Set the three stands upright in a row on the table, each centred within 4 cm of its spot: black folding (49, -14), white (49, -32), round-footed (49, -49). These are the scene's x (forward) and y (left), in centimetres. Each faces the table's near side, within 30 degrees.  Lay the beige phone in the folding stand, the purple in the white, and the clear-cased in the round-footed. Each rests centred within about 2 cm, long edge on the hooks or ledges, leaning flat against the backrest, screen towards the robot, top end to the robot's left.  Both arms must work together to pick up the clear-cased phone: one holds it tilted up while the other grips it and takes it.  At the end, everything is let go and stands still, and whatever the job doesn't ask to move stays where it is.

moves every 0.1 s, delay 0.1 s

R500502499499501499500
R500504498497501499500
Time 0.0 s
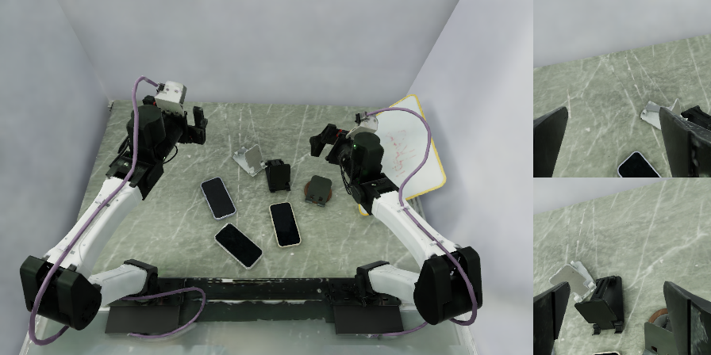C558 R553681396480527594592537509087 L459658395525518595597498475087

R501510496493503497500
R502513495491505496500
R503518494487508493500
R503519493484509492500
R506519493482512490500
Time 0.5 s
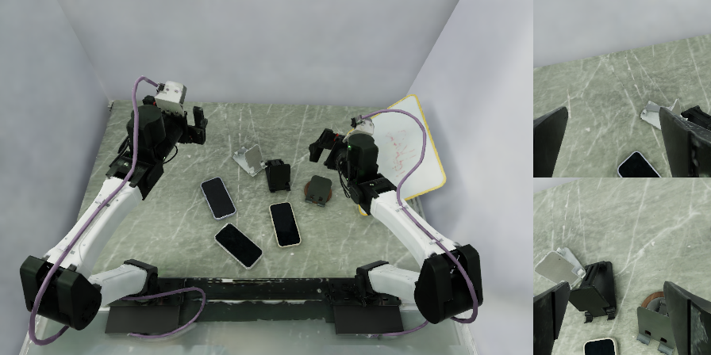C558 R554688393485539591594534502087 L459658395525518595597498475087

R508520492480513489500
R510523490479514488500
R511526488478515488500
R512526487478515488500
R511524486479515488500
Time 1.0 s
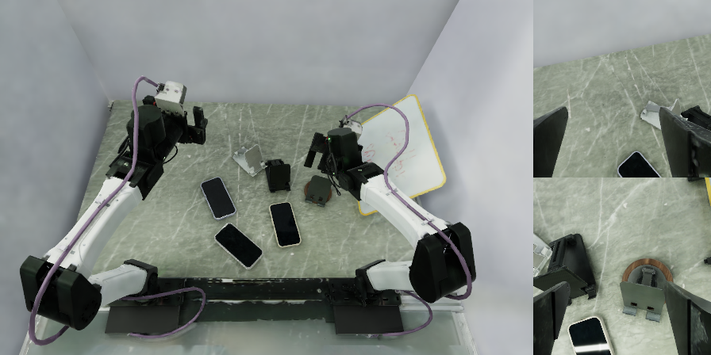C558 R555699390501562578597519483087 L459658395525518595597498475087

R511519487482513489500
R510516488484512489500
R509512491490509492500
R507509496494507494500
R505506498498504496500
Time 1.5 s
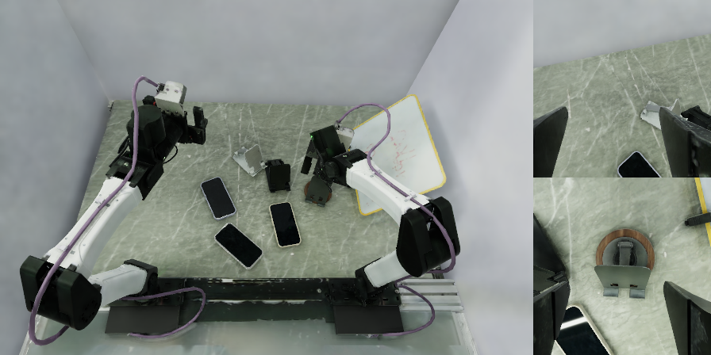C558 R557710385517578561595504469087 L459658395525518595597498475087

R503504501500503497500
R503504501500503497500
R503507501500502497500
R503509501501502496500
R503509501501502497500
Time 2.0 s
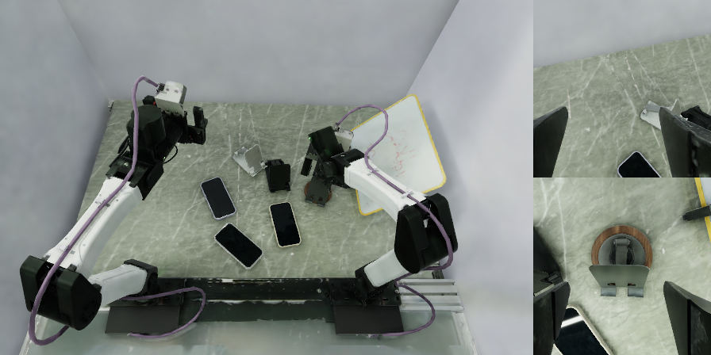C558 R557712385519579559594502467087 L459658395525518595597498475087

R503507501501502497500
R502503502501501497500
R502501502502501497500
R502501502501501497500
R502501501501501497500
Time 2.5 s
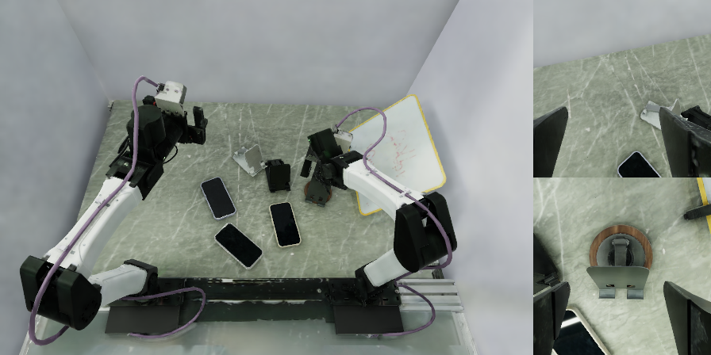C558 R558713385519579559594502466087 L459658395525518595597498475087

R502501501501501497500
R502501501501501497500
R502501501
hold
hold
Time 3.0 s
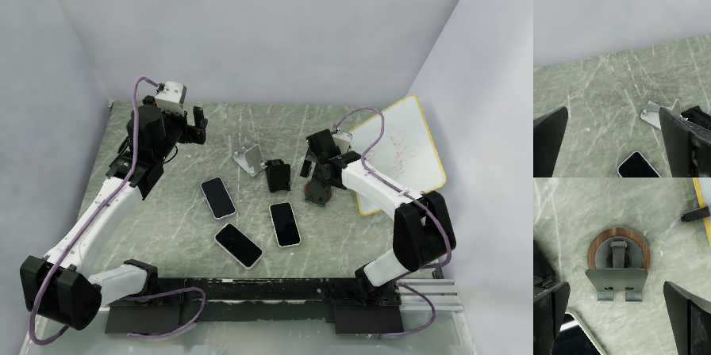C558 R558714385522578559594500466087 L459658395525518595597498475087

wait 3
R500501500
R501501501
R501502501
R501502501500498501500
R501505501
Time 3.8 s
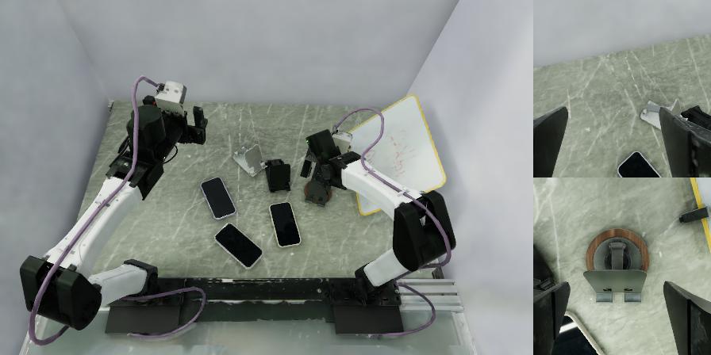C558 R558714385522577559594500465087 L459658395525518595597498475087

R501507501
R500507501
R499507502
R499509502
R499510502
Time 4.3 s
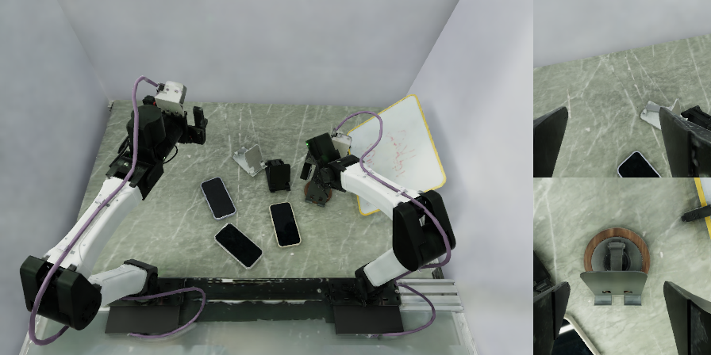C558 R558717385522577560594500465087 L459658395525518595597498475087

R499511502
R499512502
R499512502
R499512502
R499508503
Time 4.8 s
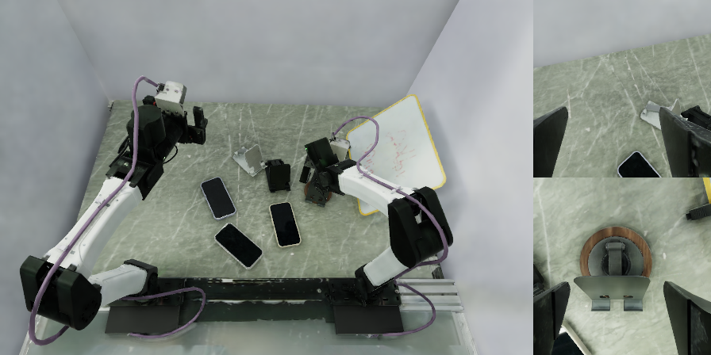C558 R559722385522577559594500465087 L459658395525518595597498475087

R499507503
R499507503
R499508502
R499509502
R499509502
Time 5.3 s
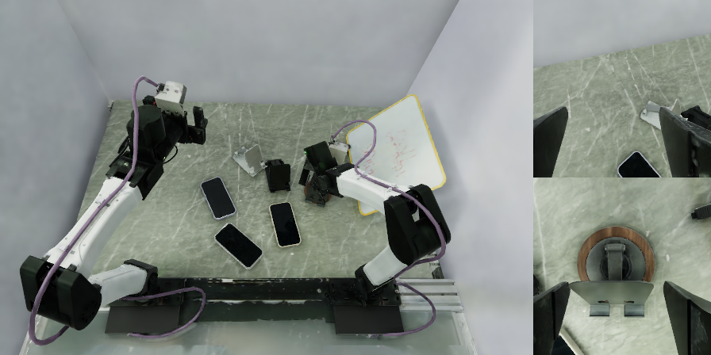C558 R559725385522577560594500465087 L459658395525518595597498475087

R499507502
R499504502
R499501502
R499500502
hold
